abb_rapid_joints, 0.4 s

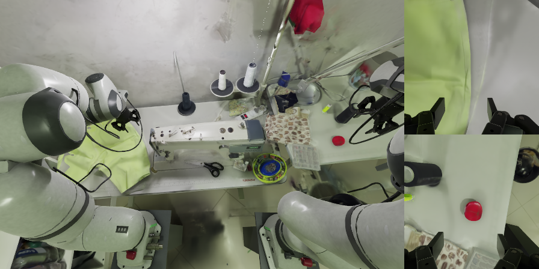R joints -42 -1 3 -128 1 127 36, 404 -633 234, 1 0 -100, -98 -22 0, 75. L joints -1 11 14 -138 -4 147 -24, 479 419 92, 0 0 -100, 64 -77 0, 62. Camera 4 -14 890, 47 6 -88, 3 -100 -5
T_ROB_R: MoveAbsJ [-42.1,-1.2,2.6,-128.3,1.3,127.3,36.3], vmax, fine, tool0;
T_ROB_R: g_MoveTo 75.3;
T_ROB_L: MoveAbsJ [-0.7,10.8,13.6,-137.9,-4.5,147.4,-24.1], vmax, fine, tool0;
T_ROB_L: g_MoveTo 61.9;

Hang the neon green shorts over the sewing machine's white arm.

T_ROB_R: g_MoveTo 75.4;
T_ROB_L: MoveAbsJ [0.1,17.4,12.1,-137.8,-8.0,153.8,-21.7], vmax, fine, tool0;
T_ROB_L: g_MoveTo 61.4;
